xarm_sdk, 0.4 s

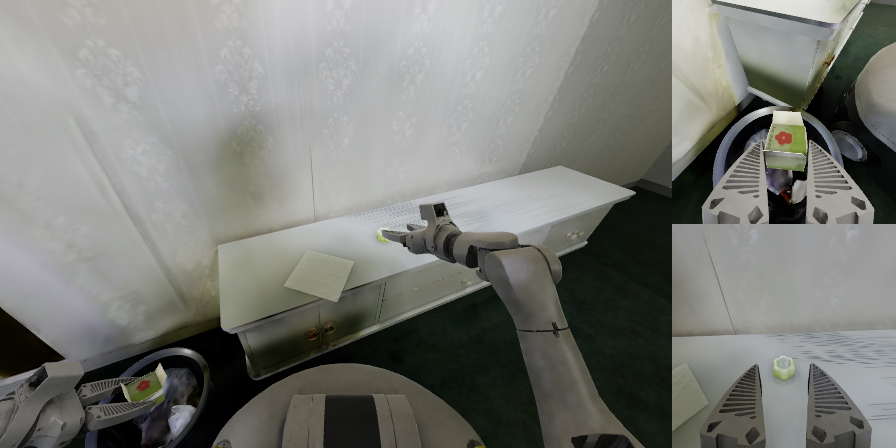R 651 -167 518, 83 31 -47, 35 -94 0, 81. L 267 478 338, 49 -38 -78, -60 -80 1, 69. Base. Camera 41 26 989, 81 0 -59, 0 -100 0
right.set_servo_cartesian([651.2, -166.8, 518.1, 179.9, -62.0, 20.6])
right.set_gripper_position(572)
left.set_servo_cartesian([267.4, 478.4, 337.5, 179.0, -38.5, -36.0])
left.set_gripper_position(490)
base.move(0.0, 0.0, 0.0)

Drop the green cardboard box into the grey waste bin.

right.set_gripper_position(578)
left.set_servo_cartesian([253.3, 488.1, 293.6, 178.7, -37.3, -34.9])
left.set_gripper_position(476)
